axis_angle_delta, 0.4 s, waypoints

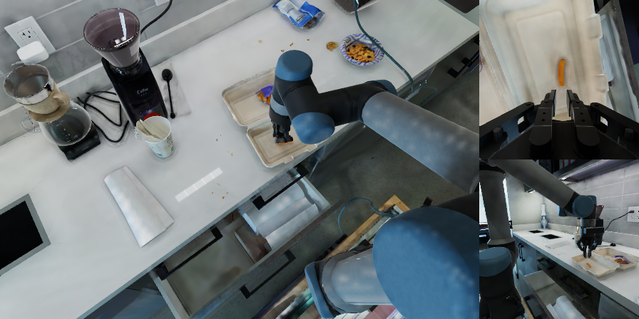R 441 -48 65, 0 0 -100, -91 42 0, 16. Camera 159 336 841, 34 -29 -90, -64 -77 0

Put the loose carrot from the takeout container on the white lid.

position: -1.1 -2.4 -3.4; gripper: 2.7
